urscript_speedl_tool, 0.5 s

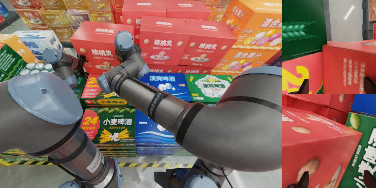R -116 488 590, -18 80 57, 23 60 -76, 88. L -388 579 615, 6 80 60, 7 -60 80, 87. Camera 1671, 2 83 56, 100 -2 0

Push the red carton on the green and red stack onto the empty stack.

speedl(in_tool([0.000, -0.001, 0.000, 0.00, 0.00, 0.00]), a=5) # right
rq_move(0) # right
speedl(in_tool([0.001, 0.003, 0.001, 0.00, 0.00, 0.00]), a=5) # left
rq_move(0) # left
